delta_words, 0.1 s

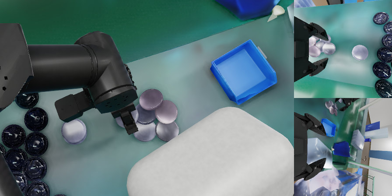R 443 875 269, -51 60 62, 77 -1 64, 92. L -54 1065 135, 8 99 -14, -37 16 91, 75. Camera 1091, 0 99 16, 100 0 0

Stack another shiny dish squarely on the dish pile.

L down 9 near 4 tipaway 0 open 1
